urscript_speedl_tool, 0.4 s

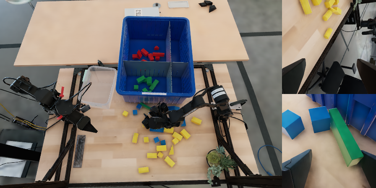R 38 1009 368, -54 60 59, 73 -1 68, 58. L -240 803 201, 71 57 -42, 46 -82 -35, 67. Camera 1026, -1 90 44, 100 1 0

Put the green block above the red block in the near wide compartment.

speedl(in_tool([0.000, -0.087, -0.005, 0.02, 0.00, -0.02]), a=5) # right
rq_move(75) # right
speedl(in_tool([0.000, 0.000, 0.000, 0.00, 0.00, 0.00]), a=5) # left
rq_move(39) # left
